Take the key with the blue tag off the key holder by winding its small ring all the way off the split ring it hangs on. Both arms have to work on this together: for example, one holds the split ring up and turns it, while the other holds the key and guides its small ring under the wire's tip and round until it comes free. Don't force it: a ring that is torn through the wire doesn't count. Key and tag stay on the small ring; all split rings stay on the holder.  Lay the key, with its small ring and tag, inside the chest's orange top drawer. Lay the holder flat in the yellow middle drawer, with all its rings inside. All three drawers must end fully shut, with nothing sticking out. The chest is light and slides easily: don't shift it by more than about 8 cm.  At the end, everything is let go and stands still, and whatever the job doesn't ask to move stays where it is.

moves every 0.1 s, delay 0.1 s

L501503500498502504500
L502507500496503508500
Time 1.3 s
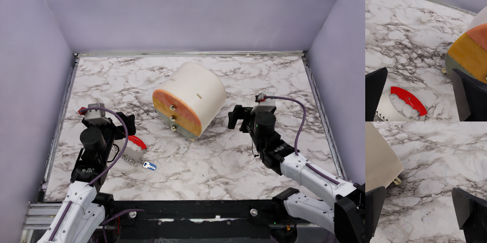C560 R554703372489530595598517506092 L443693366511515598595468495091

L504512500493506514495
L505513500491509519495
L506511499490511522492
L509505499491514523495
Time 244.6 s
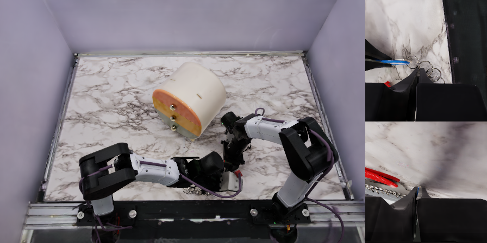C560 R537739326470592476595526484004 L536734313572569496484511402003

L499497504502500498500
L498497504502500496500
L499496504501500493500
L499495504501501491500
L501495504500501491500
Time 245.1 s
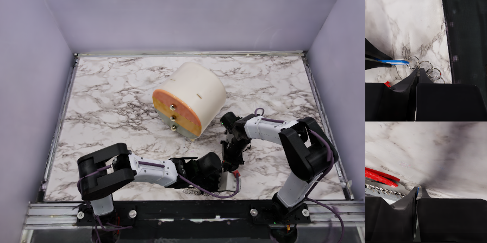C560 R537739326470592476595527483004 L535734313574567496485511402003

L501495504500500492500
R502500500 L502495504501500494500
R502500500 L502495504501500495500
R503500500 L502495504501499497500
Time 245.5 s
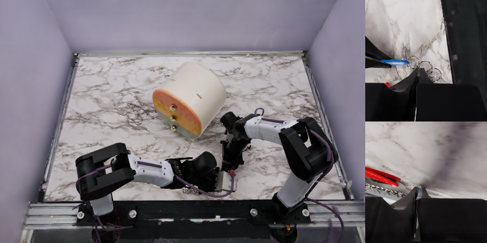C560 R537739326469592475595527482004 L535734313578562494484511402003

R503500500 L502495504501499497500
R503500500 L502495504
R502500500 L502495504
R502500500 L502495504
R502500500 L502495504
R502500500 L502495504
R502500500 L502495504
R502500500 L502495504
R502500500 L502495504
R502500500 L502495504
R502500500 L502495504
L502495504
L502495504
L502495504501499497500
L502495504501499497500
L502494504501499495500
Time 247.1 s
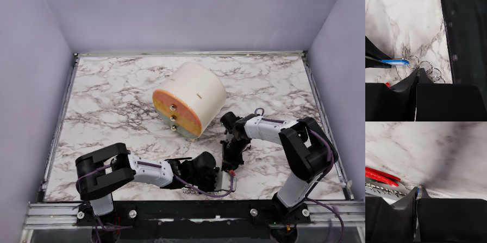C560 R537739326469592475595527482004 L535734313578562494484511402003

L502494504500500494500
L502494504500500493500
R501500499 L502494504500500493500
L502494505500499494500
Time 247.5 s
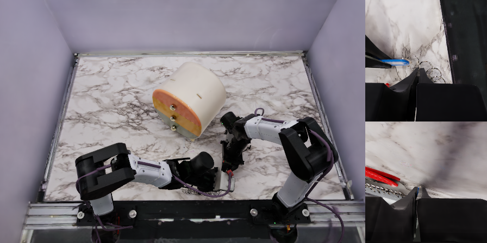C560 R537739326469592475595527483004 L535734313580559493484511402003

L502493505500499495500
L503493505500499496500
L503494504500499496500
L503494504500499497500
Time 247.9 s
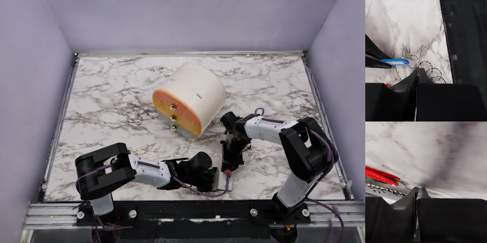C560 R537739326469592475595527483004 L534734313582557493484511402003

L503494504500499497500
L503494504
R501501499 L503494503
R501501499 L503494502
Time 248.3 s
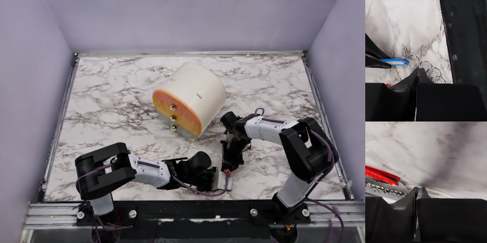C560 R537738326469592476595527483004 L534733313582557493484511402003

R501501499 L503495502
R501501499 L503495502
L503495502
L503495501
L503495501
L503495502
L503495502
L503495502
L503495501
L503496502
L503496502
L503496502
L503496502
L502496502
L502496502
L502496502
L502496502
L502497502
L502497501
L502498501
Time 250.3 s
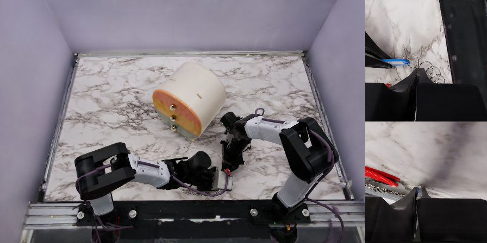C560 R537739326469592476595527483004 L535733313583556492484511402003

L502498502
L501498502
L501498502
L501498501
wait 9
R500500500 L501499501
R500500501 L501499501
L501498500
R499500500 L501498501
L501498501
L500498501
hold
hold
hold
hold
hold
hold
hold
hold
R499500501
R498499501
R498498501
R497497501
R497497501
R496496502
R496496502
R496496502
R496496502
R496496502
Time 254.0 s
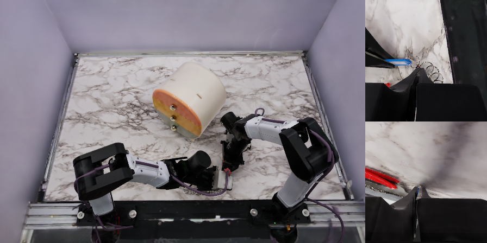C560 R537739326470592476595527483004 L535732314583555493484511402003

R497497502
R497497501
R498498501
R498499501
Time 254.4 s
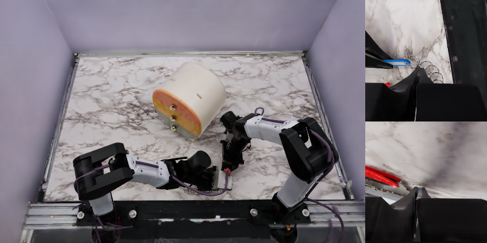C560 R537738326470592476595526483004 L535732314583556493484511402003

R498499501
R498499501
R498499501
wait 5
R499499499
R500499498
R500499497
R501498497
R501498496
R502498495
R502498496
R502498495
R502498495
R502498495
R502498495
R502499495
R502499495
R502500495
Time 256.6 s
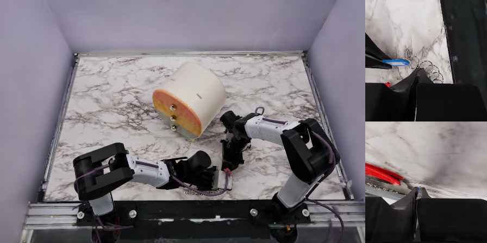C560 R537737326470592477595527483004 L535732314583556493484511402003

R502501495
R501502496
R501502496
R501502497
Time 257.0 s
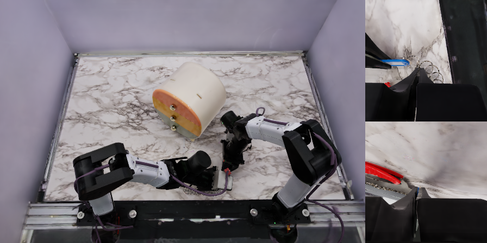C560 R537737326470592477595527483004 L535732313583556492484511402003

R501502497
R500501498
R500501498
R500501498
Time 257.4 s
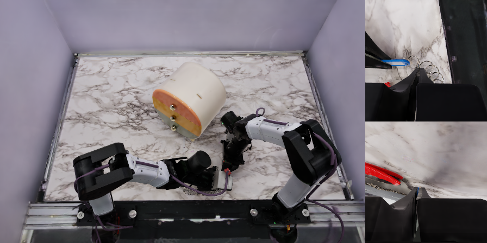C560 R537737326469592477595527483004 L535732313583555492484511402003

R500501498
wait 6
R501500498
R502500498
R503500498
R504500498
R505500498
R506500498
R505500499
R505500500
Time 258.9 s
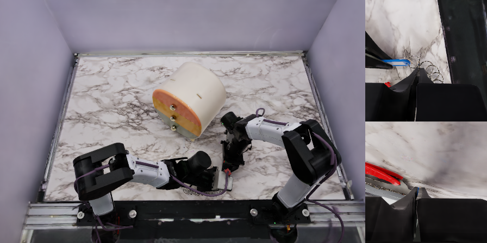C560 R537737325469592477595527483004 L535732313583555492483511402003

R505499500
R505499502 L499502499
R505500502 L499502499
R505500502 L498503498
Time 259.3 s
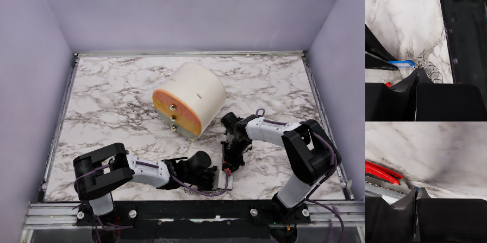C560 R537737324468592475594528483004 L535731314584554494484512402003

R505500501 L498503499
R504500501 L498503498
R503500501 L498503498
R503500501 L498503498
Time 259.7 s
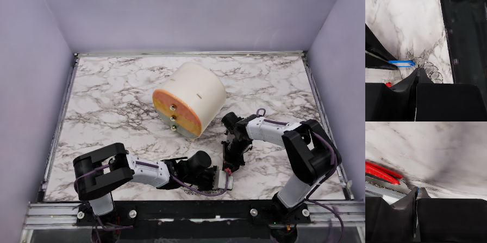C560 R537737324468592475594528483004 L536731314584554494484512402003

R503500501 L498503498
R503500501 L498503499
R502500501 L498503499
R502500500 L498503498
L498503499
R499500502 L498503499
R497499503 L498503499
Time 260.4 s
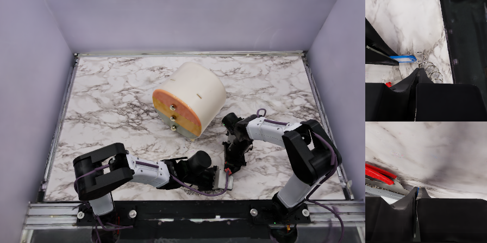C560 R539738324471592475595525484004 L536731314584554493484512402003

R496499503 L498503499
R496499503 L498502499
R496500503 L499502499
R497500503 L499502499
R497500503 L499502499
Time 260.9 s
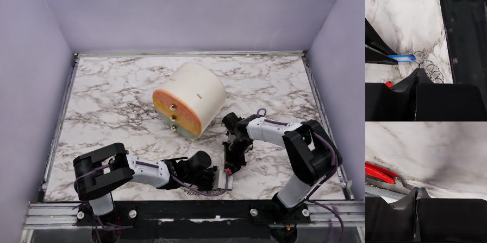C560 R539737324471592475595526484004 L535731314583555493484512402003

R497500502
R497499502
R498499501
hold
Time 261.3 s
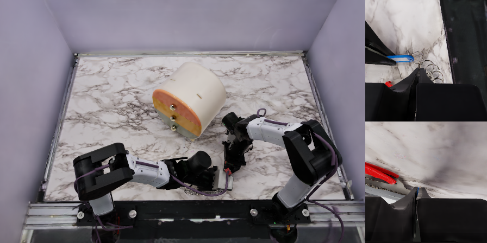C560 R538738324470592476595526484004 L535732313583555493484512402003

hold
hold
hold
hold
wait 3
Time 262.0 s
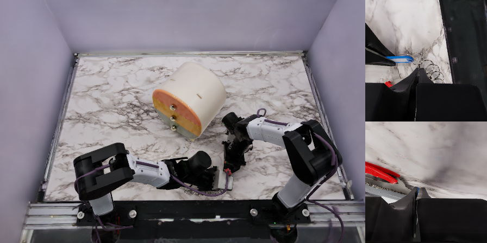C560 R538737324470592476595527484004 L535732313583555493484511402003

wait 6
L500500500501499502500
L500500500501499505500
R500500501500500499497 L500501500502499510500
R501500501 L501501502503497515500
R501500501500500498497 L501502503504497518500
R502500502 L499505501505497520500
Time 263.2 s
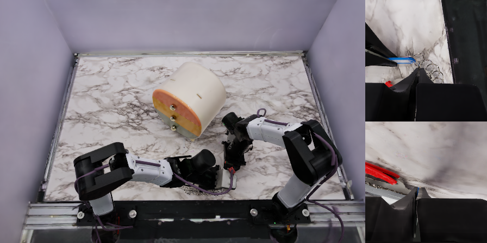C560 R538737324470592476595527483004 L536731314579561494484510402003

R502500501500500497497 L495508502505497522500
R503501500499500496497 L492510502505497523500
R503501500499500496497 L491509501505497523500
R504501501499501496497 L491508501506497523500
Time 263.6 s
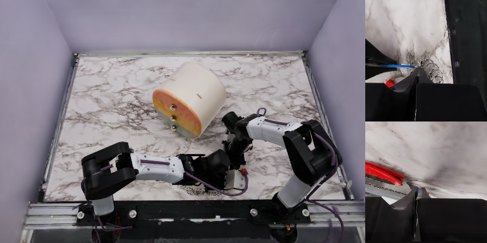C560 R538737325470593476595526483004 L538732314568573497485510402003

R503502500499500496497 L490507500506498523500
R503502500499500496497 L490507500506498523500
R502502500499500496497 L489507500505498524500
R501502500499500497497 L488507499505498524500
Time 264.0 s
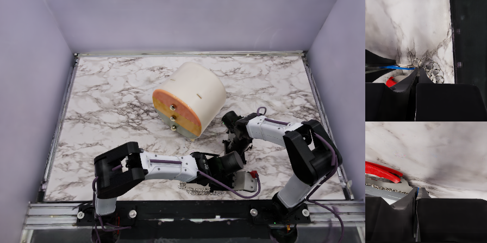C560 R539737325473593477596523483004 L540733315554584501485511402002

R501503499498500497497 L487507499504498521500
R500503499498500498497 L486506498504498519500
R499502499 L486505497503499514500
R499500498 L486503497503499510500
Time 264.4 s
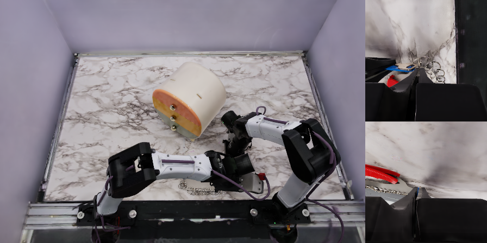C560 R540737326475594476596521483004 L540734315540591504484511402002

R499500498 L487503497502499508500
L488502497502499507500
L488502498501499506500
L491502498501499505500
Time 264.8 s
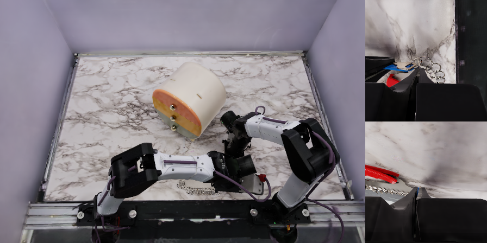C560 R539737326475594476596521482004 L539735315536593505483512402002

L494501499501499503500
L495501500500499503500
L496502499
L496502499
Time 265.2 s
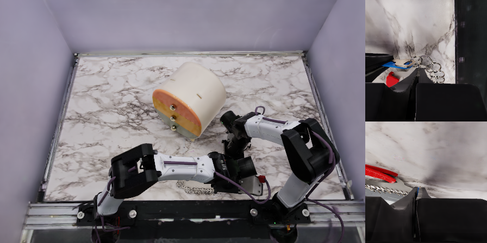C560 R539737326475594476596521482004 L538734315534594507484513402002

R502501499 L497502499
R502501499 L498502499
L498502499
R502501499 L498502499
L498502499
L498502499
L499502499
L499502499
L499501499
L499501499
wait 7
R502500499
R502499499
R503498499
R503498499
R503497498
R504497498
R504496498
R503497498
R503497498
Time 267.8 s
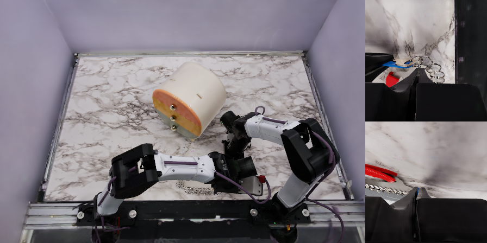C560 R539737325475594475596521483004 L538735314534594506484512402002

R503496498
R503497498
R503497498
R503497498
R503497499
R502497499 L498501501
R501497499 L498501501
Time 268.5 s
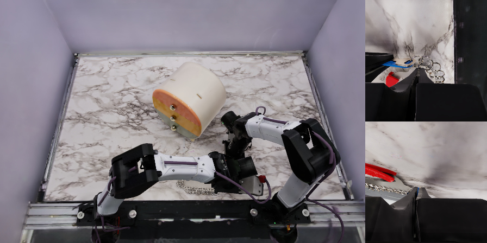C560 R539737325475594475596521483004 L538734314534594506484512402002

L497502501
L497502501
L497502500
L497502501
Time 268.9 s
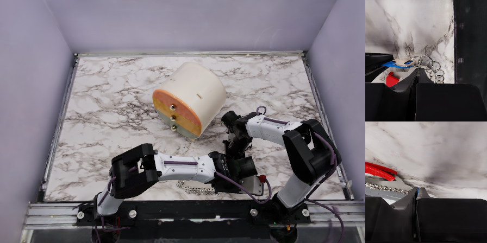C560 R540736325475594475596521483004 L538734314535594506484512402002

L497502501
L497502501
L497502500
L497502500
L497502501
L497502501
L497502501
L497502501
L497502501
L497502501
L497502500
L497501500
L497501500
L497501501
L497501501
L497501501
L497501500
L498501500
L498501500
L498501500
L498501500
L498501500
L498501501
L498501501
L498501501
L498501500
L498501500
L498501500
L498501500
L498501500
L498501500
L498501500
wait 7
R499501502
R498502503
R498503503
R497504504
R497505504
R496505505
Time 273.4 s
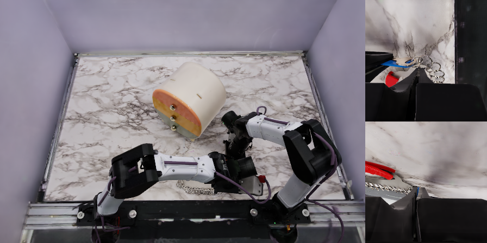C560 R540736325476594475596520483004 L538735315534594506484513402002

R496506506
R496507506
R496507506
R497506505
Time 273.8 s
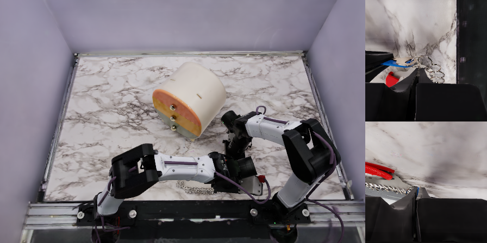C560 R540736325476594475596520483004 L538735315534594507484513402002

R497506505
R497505505
R497505505
R497505505 L501499498
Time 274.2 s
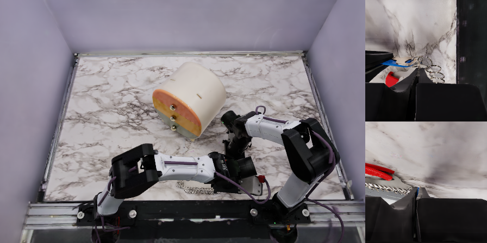C560 R539737325476593474596520482004 L538735315533594507484513402002

R497504504 L501499498
R498503504 L502499499
R499502503 L502499499
R499502502 L503499499
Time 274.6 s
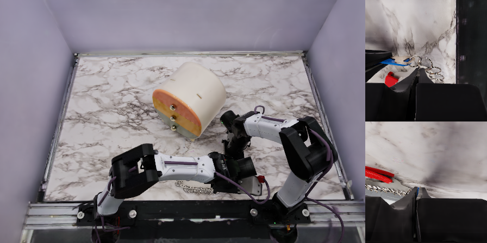C560 R539738326475593474596520482004 L537735315533594507484513402002

R499501502 L503499498
R500501502 L503498498
L503499499
L503499499
L503499499
L503499498
L503499499
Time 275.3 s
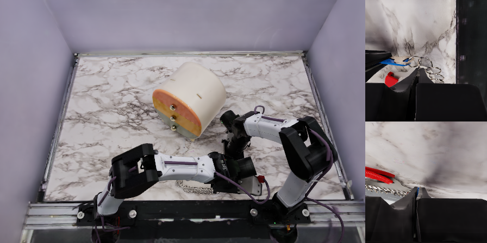C560 R539738326475593474596521482004 L537735315533594507484513402002

L503499499
L503499499
L503499499
L502499499
L502499499
L502499499
L502499499
L502499499
L502499499
L502499499
L502499500
L502499500
L502499500
L502499500
L502499500
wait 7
R499501500
hold
R498501500
R498502501
R498502501
R497502501
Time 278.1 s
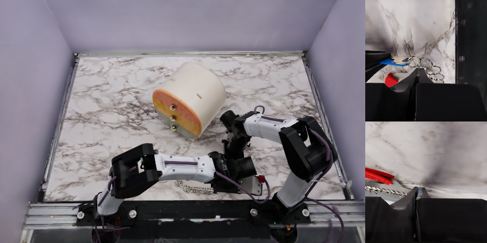C560 R539738326476594474596520482004 L537735315533594506484512402002

R496502502
R496502502
R496502502
R496501502
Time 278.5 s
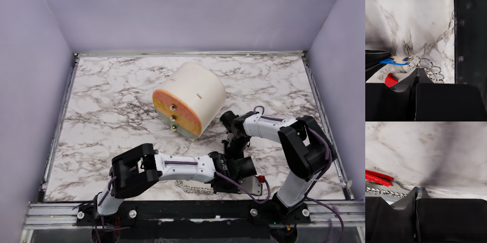C560 R539739326476594474596520482004 L537735314533594506484512402002

R496501502
R496501502
R496501502
R496500501
R496499501
R497499501
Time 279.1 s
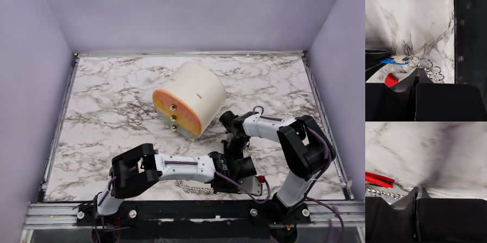C560 R539739326476594474596520482004 L537735314533594506484512402002

R498499501
R498499501 L501499501
R498499501 L501499501
R498498501
R498498501
R498498501
R498498500
R499498500
R499499501
L500499501501500498500
L500499501501500496500
L500498500500500493500
R499499501 L500498500499501490500
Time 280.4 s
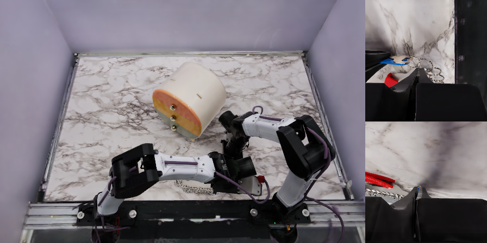C560 R538739327476594475596520483004 L537735314533594506484512402002

L500498500498501488500
L500497499497502487500
L500497499497502488500
L501497498496502490500
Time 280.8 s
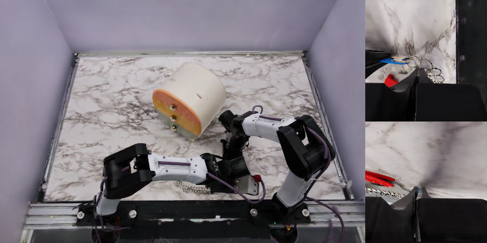C560 R538739327476594475596520483004 L536735315542591507485514402002

L501498498497502493500
L501498497497502495500
L501498497497501496500
L501498498497501496500
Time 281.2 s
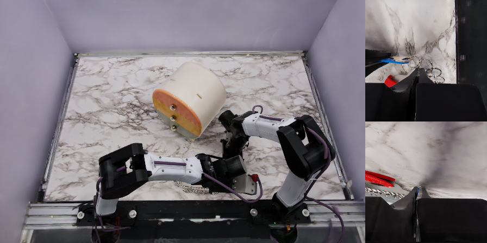C560 R538739327476594475596520483004 L536735315546589506485514402002

L501498498497501497500
L501498498498501498500
L501498498
L501498498
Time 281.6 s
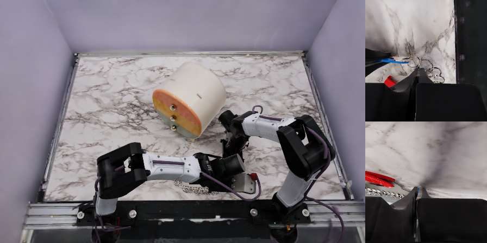C560 R538739327476594475596520482004 L536735315548588504485513402002

L501498498
L501498498
L501498498
L501498498
L501499498
L501499499
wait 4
L500499499500501498500
L500498499
R499501500 L500498499499501496500
L501498499499501494500
L501498500499500493500
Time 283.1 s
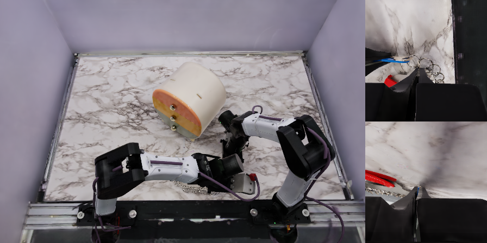C560 R538739327475593474596520483004 L536734314550587503484513402002

L502497500498500492500
R501501502 L503498501498500494500
R501501502 L503498501498500494500
R501501502 L503498501499500496500
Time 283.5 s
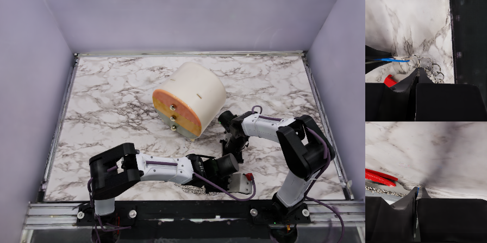C560 R537738326475593474596521483004 L535734314554584502484513402002

R501501502 L503498501499500497500
R501501502 L503498501
R501501502 L503498501
R501501502 L503498501
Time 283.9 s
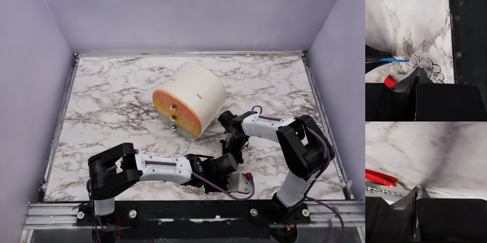C560 R537739326475593474596521482004 L535734314556583502484512402002

L503498501
L503498501
L503498501
L503498501
L503498501
L502498501
L502499501
L502499501
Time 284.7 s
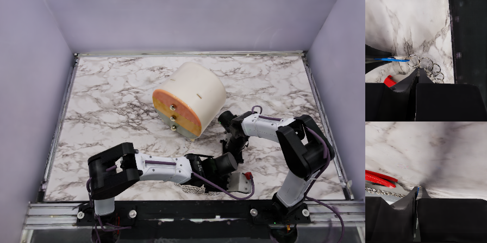C560 R538739326476593474596520483004 L536734314556583501484512402002

L502499501
L502499501
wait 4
L501499501500500498500
R498500500 L501498500
R498500500 L501497500500500497500
R497500500 L500497500500500496500
R498499501 L500497500500500496500
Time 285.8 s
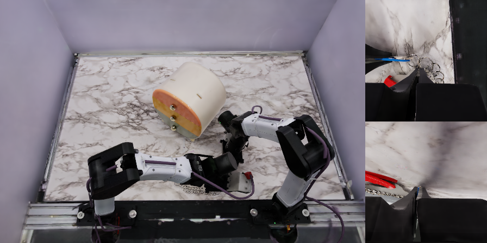C560 R538739327476594474597520483004 L536734314557582501484512402002

R498499501 L500496500500500497500
R498499500 L500497500
R498499500 L500497500
R498499500 L500497500
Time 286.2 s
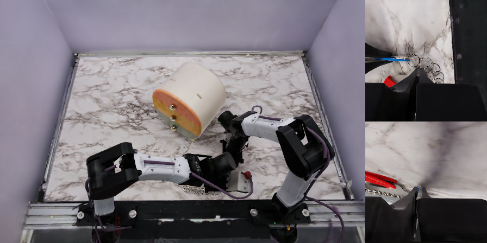C560 R538739327476594474597520483004 L536733314559581501485512402002

R498499500 L500498500
R498499500
R498499500
R498499500
